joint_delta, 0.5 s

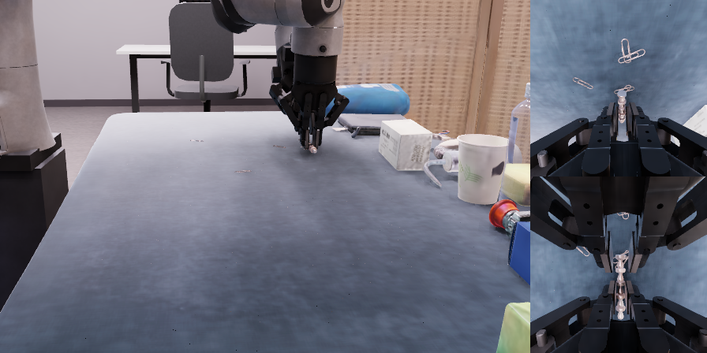R joints 21 60 32 -75 -32 129 -82, 529 279 29, -1 7 -100, 100 10 0, 11. L joints 24 30 -4 -121 -45 130 -84, 524 325 46, 5 -59 -81, 100 9 0, 17. Camera 388 -736 258, 5 96 -29, 100 -5 2

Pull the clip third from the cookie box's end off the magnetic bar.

R498501503500501500500489 L502502499499500501502501
